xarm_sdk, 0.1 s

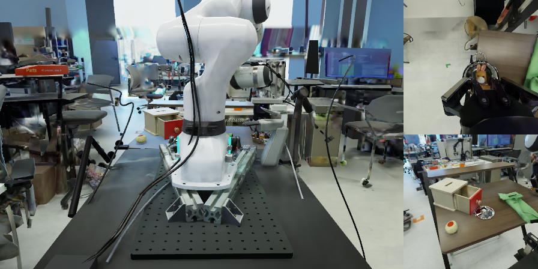R 572 -247 23, -33 -2 -94, -4 100 0, 30. Camera -781 -27 413, 96 4 -27, 4 -100 0
arm.set_servo_cartesian([572.2, -246.9, 23.3, -179.8, -19.2, -177.8])
arm.set_gripper_position(303)

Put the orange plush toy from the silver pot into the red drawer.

arm.set_servo_cartesian([572.4, -245.6, 25.3, -180.1, -19.0, -177.8])
arm.set_gripper_position(0)
